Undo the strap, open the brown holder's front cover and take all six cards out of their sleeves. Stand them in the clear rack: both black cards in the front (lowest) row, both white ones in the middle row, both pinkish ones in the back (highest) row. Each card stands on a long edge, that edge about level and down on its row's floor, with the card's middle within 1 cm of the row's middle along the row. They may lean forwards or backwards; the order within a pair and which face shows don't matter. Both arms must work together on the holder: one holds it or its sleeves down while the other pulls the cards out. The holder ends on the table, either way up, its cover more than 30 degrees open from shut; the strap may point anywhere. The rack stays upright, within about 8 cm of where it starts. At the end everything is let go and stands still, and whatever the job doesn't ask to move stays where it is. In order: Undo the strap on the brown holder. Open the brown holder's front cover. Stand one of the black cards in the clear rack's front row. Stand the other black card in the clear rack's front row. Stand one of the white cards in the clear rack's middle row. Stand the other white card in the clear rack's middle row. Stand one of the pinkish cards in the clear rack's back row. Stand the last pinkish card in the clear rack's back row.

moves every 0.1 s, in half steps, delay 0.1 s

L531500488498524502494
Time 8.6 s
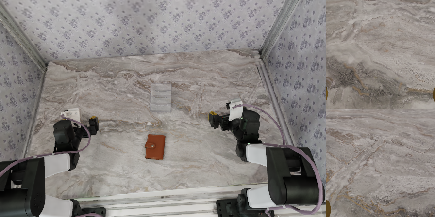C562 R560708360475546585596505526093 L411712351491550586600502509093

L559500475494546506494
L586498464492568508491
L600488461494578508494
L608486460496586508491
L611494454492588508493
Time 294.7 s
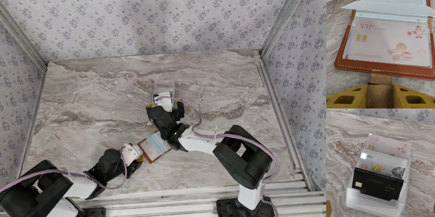C562 R499701364493546589598488514092 L473726313558561554568500427020

R511510400479466487500
R511510398477466487500
R513512397477466487500
R517514399477468487500
R517518397477468485500
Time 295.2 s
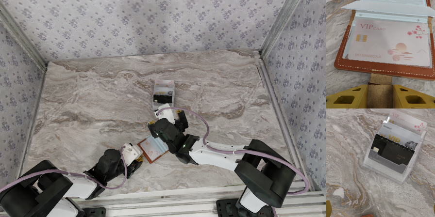C562 R499702345479556580592483536092 L473726313558561554568500427020

R520520393475466485500
R522524395475468485500
R519530397475468485500
R515536401475470483500
R502552426479478487500
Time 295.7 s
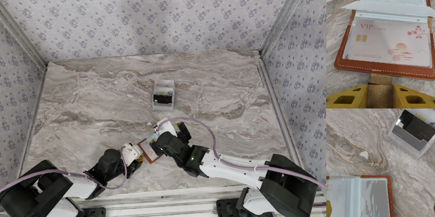C562 R499703330471565570583481552092 L473726313558561554568500427020

R492558454484486491500
R499548476488494493500
R493550486490496497500
R485538489494498504500
R478534491496498506500
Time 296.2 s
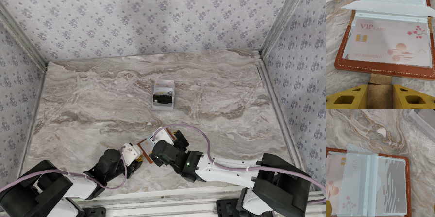C562 R497711324472572564578478559092 L473726313558561554568500427020

R482522493498498508500
R486514497497500510500
R490510499499502512500
R494514500497502510500
R498512498497500510500
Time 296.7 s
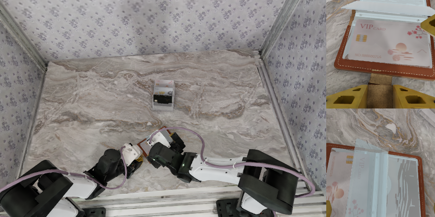C562 R494717324471572563577478560092 L473726313558561554568500427020

R502514496498500508500
R504516496498500508500
R508524494496500506500
R510524495496500504500
R510518495496500504500
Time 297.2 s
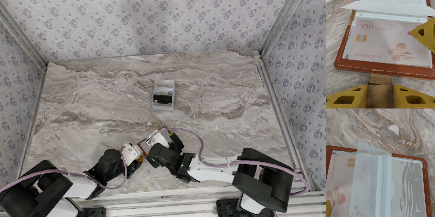C562 R493718324470571564577479560092 L473726313558561554568500427020

R508510494496500506500
R510508495496500504500
R510510495496500504500
R508506494
R502500496
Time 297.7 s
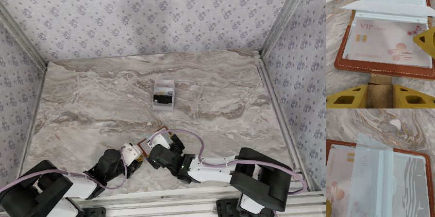C562 R494720323470572563577479561092 L473726313558561554568500427020

R498494500
R498492502
R500492502
R500492502
R502494502
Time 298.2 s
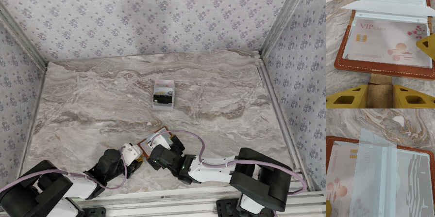C562 R494721322468572562577481561092 L473726313558561554568500427020

R502494502
R502496502
R502496502
hold
hold
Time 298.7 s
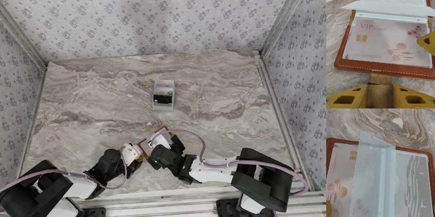C562 R494720323468572562577482561092 L473726313558561554568500427020

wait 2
R510502507
R519504513
R525502517
R523496517
R517486517
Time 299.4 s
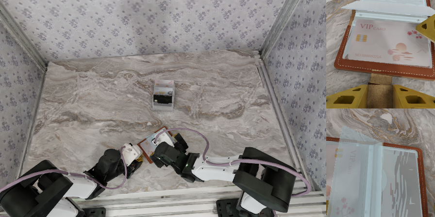C562 R499721325470572562579482559092 L473726313558561554568500427020

R515478517502494500500
R519476517500494500500
R523480515500494496500
R531488514498492494500
R538498510497492490500
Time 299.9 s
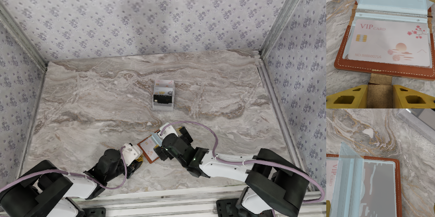C562 R502713331467568565581484557092 L473726313558561554568500427020

R544510510495492488500
R546516510493490488500
R546528510493490490500
R546536510493490490500
R536540510494488492500
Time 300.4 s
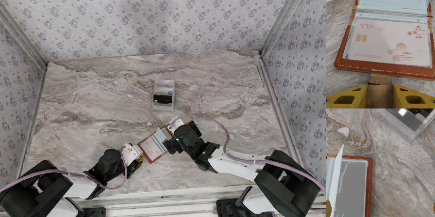C562 R513715336471571564581483556092 L473726313558561554568500427020

R525536513498488496500
R507506512500488498500
R498482506500488498500
R484474497494498498500
R480468493490508497500
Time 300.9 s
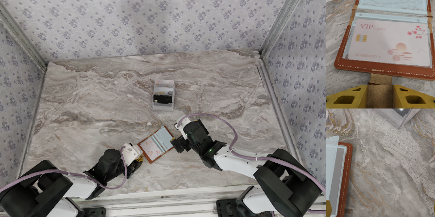C562 R518717338471572563580482557092 L473726313558561554568500427020

R475474489480522497500
R475488479474534495500
R481500473468542492500
R490514469465548488500
R500526468463550484500
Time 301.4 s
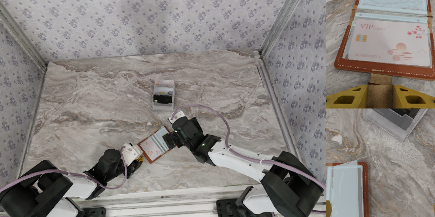C562 R510709338475575561588492547092 L473726313558561554568500427020

R502528464463552482500
R504524464463552480500
R504522464463550480500
R506522462463550480500
R508524460463550480500
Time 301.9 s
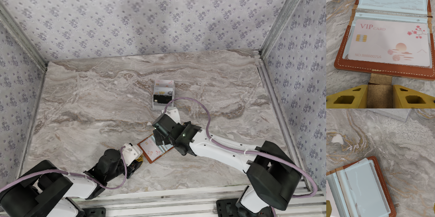C562 R505709335490586549598499521092 L473726313558561554568500427020

R506530460465550482500
R506532460469550486500
R504536458468548490500
R498538458468548494500
R492538460468548496500
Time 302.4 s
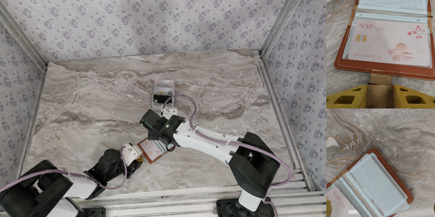C562 R501711334501593536599504488092 L473726313558561554568500427020

R490540459468548496500
R488540457468546496500
R490540457468546496500
R490540455466546496500
R490538455466546496500
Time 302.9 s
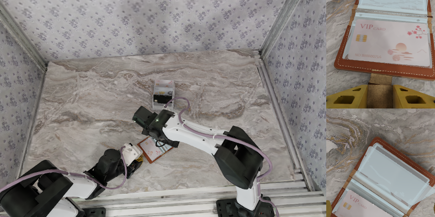C562 R497714333501597526592509461092 L473726313558561554568500427020

R490538455466546496500
R492540456466548496500
R502534458470534492500
R504534460470532490500
R506532460472528491500
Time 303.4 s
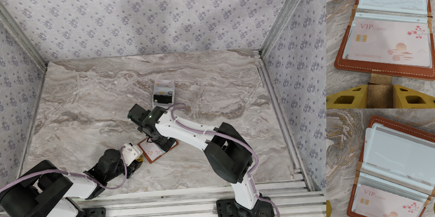C562 R491717331497599514577511437092 L473726313558561554568500427020

R504534464472528491500
R506536462472528491500
R506534464472528491500
R506534464472528491500
R508532464475524489500
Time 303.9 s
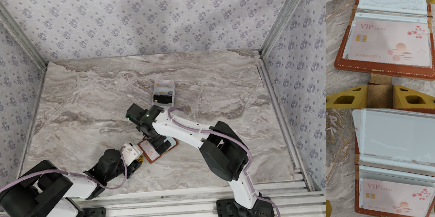C562 R487719329493599508565510425092 L473726313558561554568500427020

R514530467477516487500
R520528469479508485500
R522526471481502483500
R524524471483500481500
R523524473483500481500
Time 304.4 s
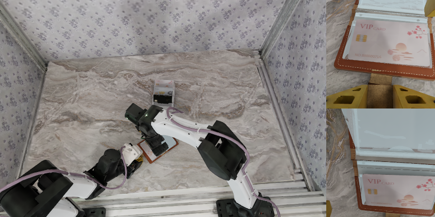C562 R486720328491599504558509419092 L473726313558561554568500427020

R526526471483500481500
R525524473485500483500
R525514475489500485500
R517504481493500490500
R511498489494500494500
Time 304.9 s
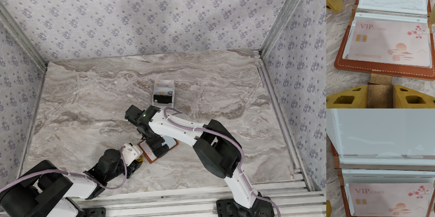C562 R488723326497600499558501419092 L473726313558561554568500427020

R506498494
R504500498
hold
hold
hold
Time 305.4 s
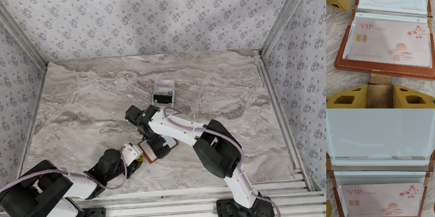C562 R489723325499600497558498418092 L473726313558561554568500427020

hold
R506506504500498500500
R510510509
R512510509500496500500
R513516511
R515520511500494500500
R514520509500494500500
R510524507502494502500
R504526506502496502500
R500522508504496504500
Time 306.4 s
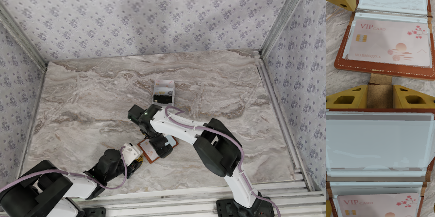C562 R492724325501600496559496419092 L473726313558561554568500427020

R495516512504496504500
R495512510504496504500
R495512510504496504500
R495510510504496504500
R495510510504496504500
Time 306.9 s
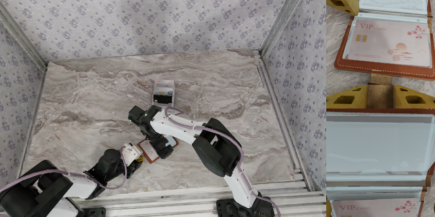C562 R492726325501600496559496419092 L473726313558561554568500427020

R498510508
R500508506
R500504504
hold
hold
